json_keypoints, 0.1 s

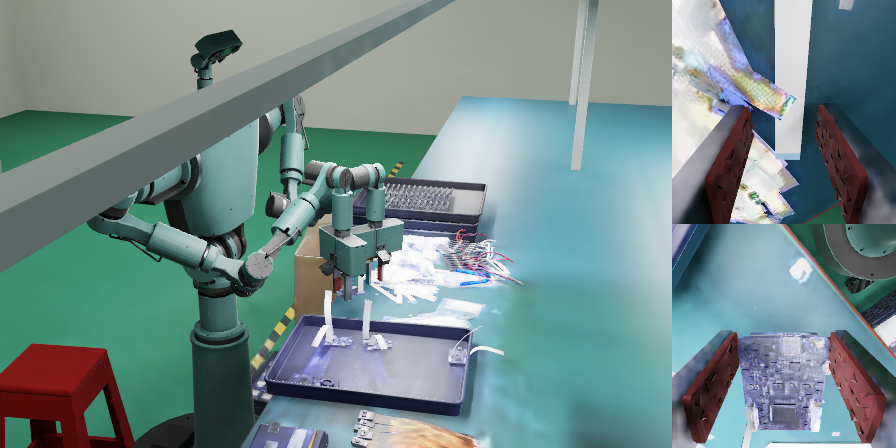R 377 -74 62, 1 0 -100, -76 65 -1, 40. L 397 114 22, 0 0 -100, -61 -79 0, 28. Camera 942 -1678 852, -32 88 -34, 94 34 0
{"right": {"points": [375.9, -73.5, 182.0, 399.8, -93.4, 62.3, 353.7, -54.3, 61.8]}, "left": {"points": [397.7, 113.9, 142.3, 382.8, 95.6, 22.3, 412.0, 133.2, 22.4]}}

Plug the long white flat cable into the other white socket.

{"right": {"points": [374.2, -71.2, 183.8, 382.9, -77.6, 63.9, 367.6, -64.7, 63.8]}, "left": {"points": [399.5, 113.0, 140.0, 387.4, 98.2, 20.0, 411.4, 128.6, 20.0]}}
